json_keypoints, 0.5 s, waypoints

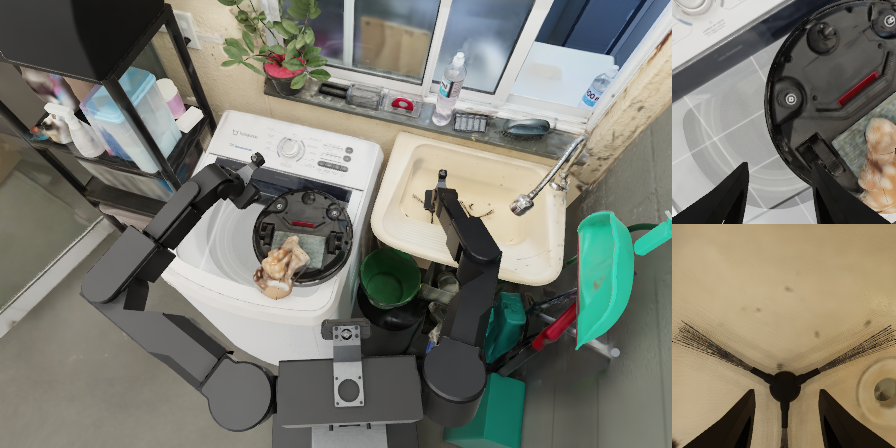R 658 -356 -149, 39 -6 -92, -18 -98 -1, 41. L 517 230 184, 35 -32 -88, -76 -65 -7, 40. Camera -96 20 1117, 48 -1 -88, -4 -100 -1
{"right": {"points": [610.9, -349.0, -39.4, 663.3, -326.5, -149.2, 652.7, -386.1, -149.8]}, "left": {"points": [475.1, 268.3, 289.7, 494.3, 210.6, 182.0, 539.7, 249.6, 185.9]}}

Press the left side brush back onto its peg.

{"right": {"points": [607.3, -348.0, -65.3, 658.4, -325.6, -175.9, 647.1, -385.9, -176.3]}, "left": {"points": [475.0, 268.0, 289.6, 493.7, 210.0, 181.8, 540.0, 249.8, 185.8]}}
